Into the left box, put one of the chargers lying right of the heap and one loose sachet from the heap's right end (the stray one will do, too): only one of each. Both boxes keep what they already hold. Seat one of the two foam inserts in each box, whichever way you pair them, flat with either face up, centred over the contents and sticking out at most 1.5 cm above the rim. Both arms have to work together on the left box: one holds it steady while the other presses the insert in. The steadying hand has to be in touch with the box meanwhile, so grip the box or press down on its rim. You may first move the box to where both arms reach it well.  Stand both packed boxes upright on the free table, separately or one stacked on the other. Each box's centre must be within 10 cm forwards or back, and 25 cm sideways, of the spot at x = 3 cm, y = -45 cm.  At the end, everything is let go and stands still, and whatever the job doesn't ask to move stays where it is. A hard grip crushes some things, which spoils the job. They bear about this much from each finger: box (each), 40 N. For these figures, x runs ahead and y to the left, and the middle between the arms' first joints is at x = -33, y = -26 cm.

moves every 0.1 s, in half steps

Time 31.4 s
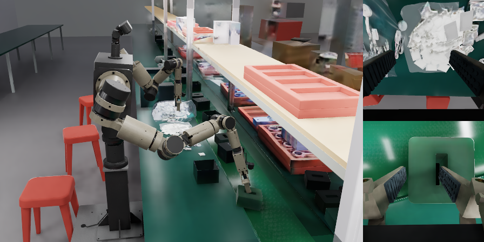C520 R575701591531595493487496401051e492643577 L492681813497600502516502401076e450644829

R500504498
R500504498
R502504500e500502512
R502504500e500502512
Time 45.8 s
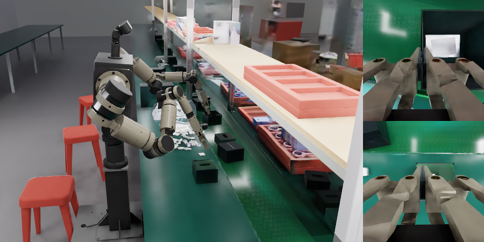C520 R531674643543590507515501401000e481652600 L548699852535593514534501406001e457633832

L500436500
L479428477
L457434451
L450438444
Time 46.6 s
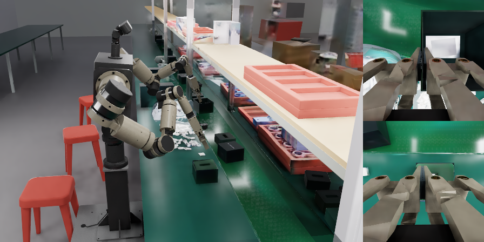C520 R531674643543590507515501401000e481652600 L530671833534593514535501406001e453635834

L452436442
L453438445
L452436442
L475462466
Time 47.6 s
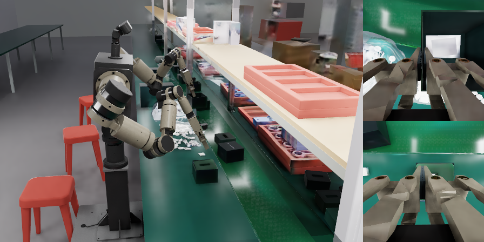C520 R531674643543590507515501401000e481652600 L521660817534593512530501405001e459635827

L515566353498544514499e525532425
L508582291498562516499e528540393
L490580248496572514499e523540370
L471562229495578507499e517532359
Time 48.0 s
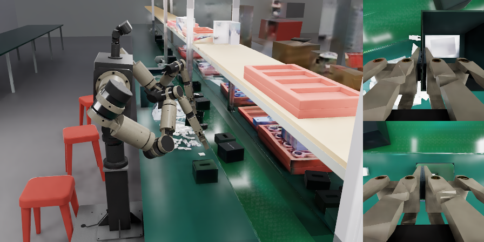C520 R531674643543590507515501401000e481652600 L521676769526596495481500402001e464642804

L453538239496576501499e506520361
L445516270496566497500e500508375
L449500321497550495500e494500400
L468496398497530495499e494498443
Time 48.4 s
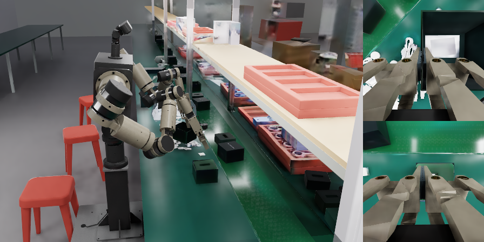C520 R531674643543590507515501401000e481652600 L511679726523596482441499419001e464644781

L487498464498512498500e497498479
L497500493
hold
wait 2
L492522469498508500499e488512484
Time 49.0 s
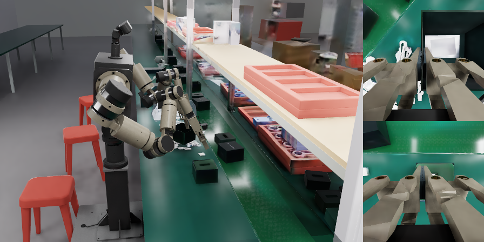C520 R531674643543590507515501401000e481652600 L509680722523595480438499422001e462645777

L470566399495526495499e460538454
L447588351494540489499e437552434
L449564377494534489499e445540446
L475526450496514497500e475516478
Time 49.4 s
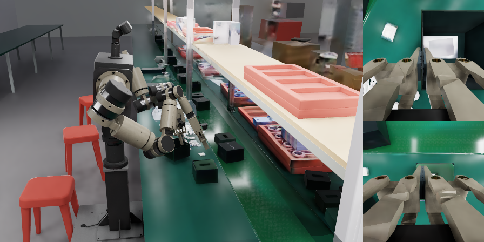C520 R531674643543590507515501401000e481652600 L502693698524593471422501437001e453653768

L493506493
hold
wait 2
L500508500
L500518500
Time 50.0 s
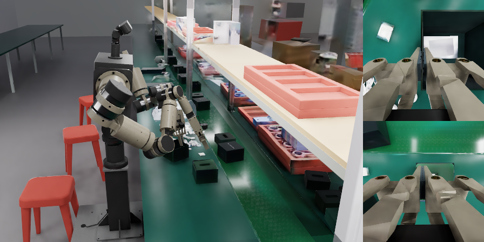C520 R531674643543590507515501401000e481652600 L501695698523593471422500438001e452653767

L500516502
L500508502
L500504500500500498523e489506492
L500502500500500498523e491506493
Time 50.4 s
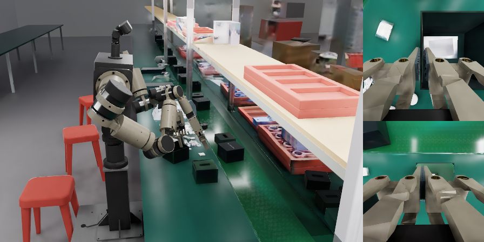C520 R531674643543590507515501401000e481652600 L501697698524593471422501438013e451654767

L498500498500500502518
hold
hold
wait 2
L500456500
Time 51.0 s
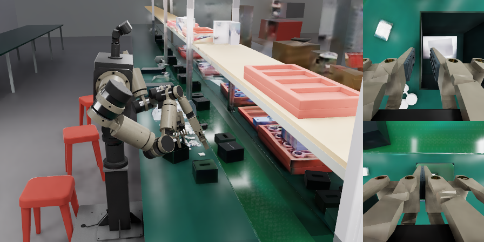C520 R531674643543590507515501401000e481652600 L501695698523593471422500438023e452653767

L500410500
L525416494495516495519
L550440487491530495519
L558448490491530495512
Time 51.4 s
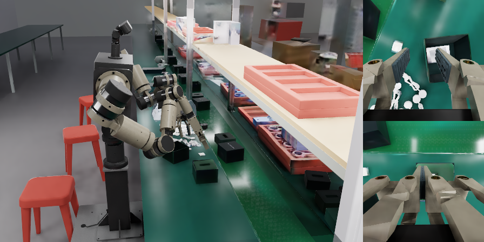C520 R531674643543590507515501401000e481652600 L508679696521591464413500450041e459645766

L556446490491530493500
L533470495494516497500e537460526
L510492499e519482519
L501498504
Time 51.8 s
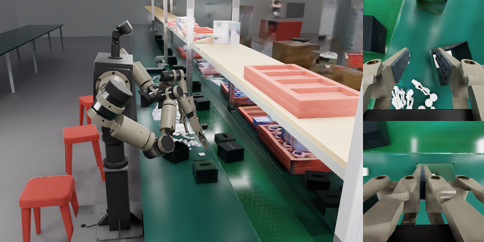C520 R531674643543590507515501401000e481652600 L513674695519589458409500459041e465639769

hold
hold
hold
L503506494500502500500e502496498
L508522485500506500500e506492499
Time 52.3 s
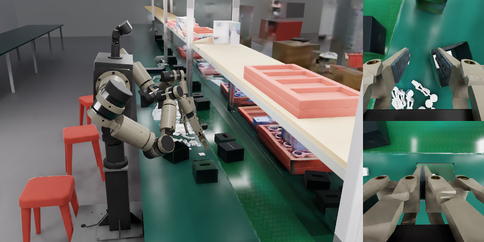C520 R531675643543590507515501401000e481652600 L514675694518589458408500460041e465638769

L518540476502510502500e510484499
L528556474502510502500e514476500
L537566479500508502500e514476502
L546570492498504500500e514476502
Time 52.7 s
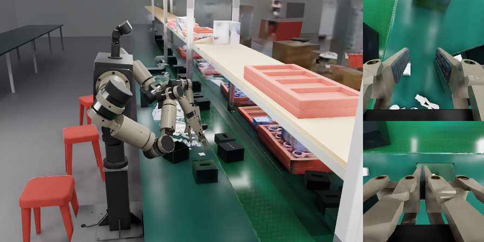C520 R531675643543590507515501401000e481652600 L521688689514589456406498467041e468633769

L552568504e514476504
L553558514500498498500e512474500
L546542519501496496500e510482501
L526524514e506492503
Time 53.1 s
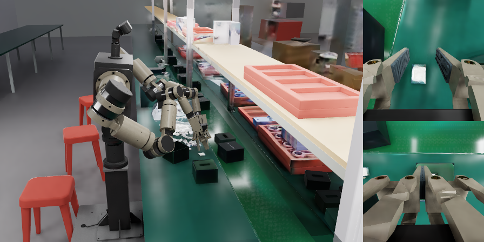C520 R531675643543590507515501401000e481652600 L531699691516588456406500465041e470629769

L509510507e502498502
hold
hold
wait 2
L502516498e498504498
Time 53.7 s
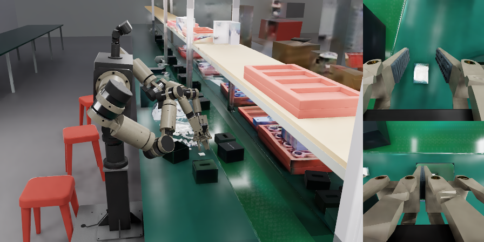C520 R531675643543590507515501401000e481652600 L532701692517588456406500465041e470628769

L504548499e494504487
L502552500e494504487
L500526502e499504496
L500504500
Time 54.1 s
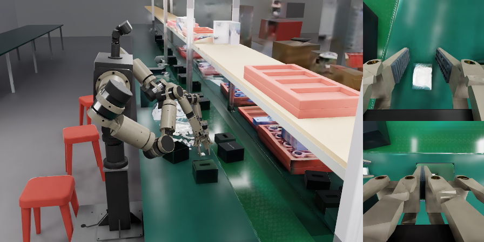C520 R531675643543590507515501401000e481652600 L532708692517588456406500465041e469628767

hold
hold
hold
L500500500500500500474
L500500500500500500474
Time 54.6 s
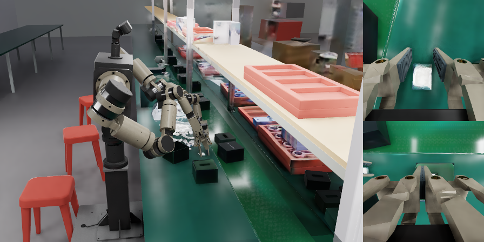C520 R531675643543590507515501401000e481652600 L532708692517588456406500465026e469628766

L500502500500500500483
Le492514497
L500502500e492514497
L496504497
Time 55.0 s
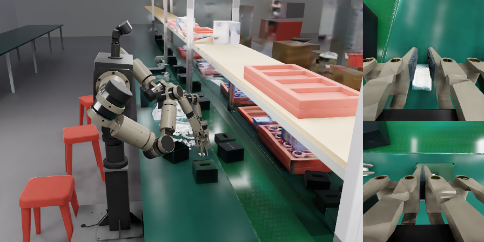C520 R531675643543590507515501401000e481652600 L532708691517588456406500465016e469629766

hold
hold
hold
L502502502
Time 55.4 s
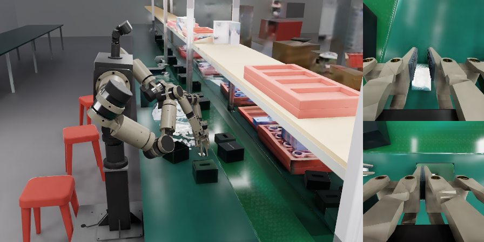C520 R531675643543590507515501401000e481652600 L532708692517588456406500465016e468630766

L500502500
L500502500
hold
L500502500
hold
L500502500
hold
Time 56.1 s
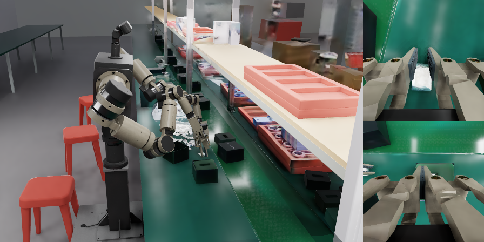C520 R531675643543590507515501401000e481652600 L532709692517588456406500465016e468630765

L500502500
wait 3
L500498502
L500496502
hold
L500498500
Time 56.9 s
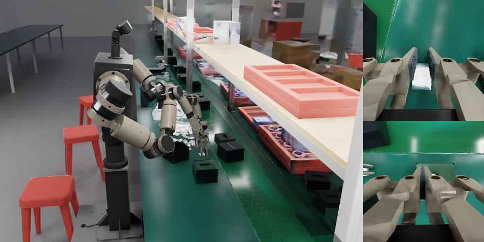C520 R531675643543590507515501401000e481652600 L532708692517588456406500465016e468630766

L500496500
L496498512504500501500
L492500525510500503500
L490502527511500506500
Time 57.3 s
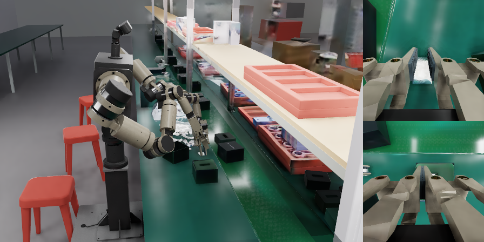C520 R531675643543590507515501401000e481652600 L531708695515591461406500466016e469630767

L492500525512500504500
L492500525510500503500
L493502521508500503500
L493502523510498503500
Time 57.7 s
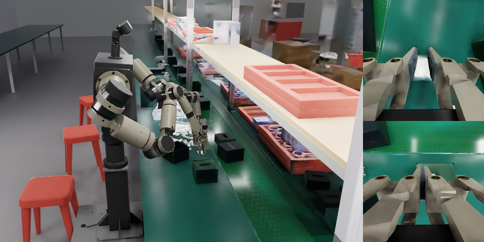C520 R531675643543590507515501401000e481652600 L529708700512594467406500466016e469629767

L492502527512498504500
L492502527510500503500e496504497
L490502527510500503500e496506497
L489502523510500503500
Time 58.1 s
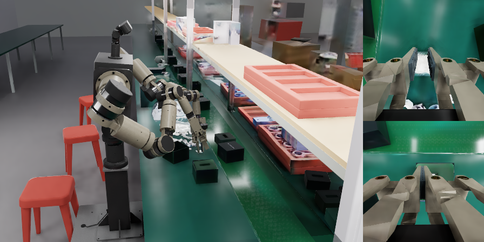C520 R531675643543590507515501401000e481652600 L527708706510596475406501466016e469629767

L493502521508500503500
L496502514
L499490506502500500524
L500478502502500500524
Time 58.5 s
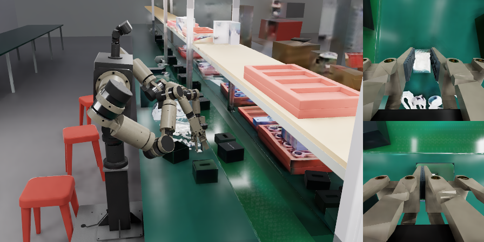C520 R531675643543590507515501401000e481652600 L526707708509597478406501466031e470628768

L495466518504500503515
L487458536508500503500
L493476523
L501498504
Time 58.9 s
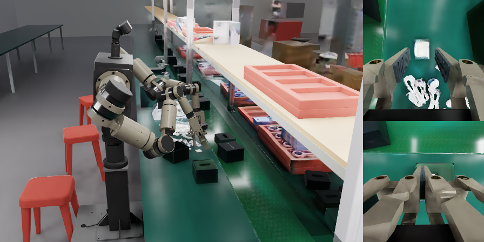C520 R531675643543590507515501401000e481652600 L524701713507598481406501466039e471628771

hold
hold
hold
L500516498498498500500e498506502
L503546494496496499500e495516503
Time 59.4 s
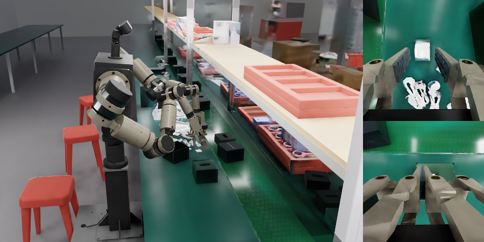C520 R531675643543590507515501401000e481652600 L525704712508598480406501465039e471629771

L503554496496496499500e493516503
L500526500e498508502
L500506500
hold
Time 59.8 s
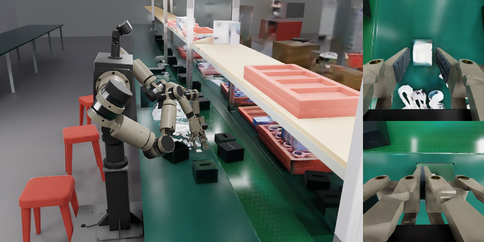C520 R531675643543590507515501401000e481652600 L525709712508597479407500464039e470630771

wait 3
L500502500
hold
L500502500
Le491512493
L500502500e491514491
L496504497
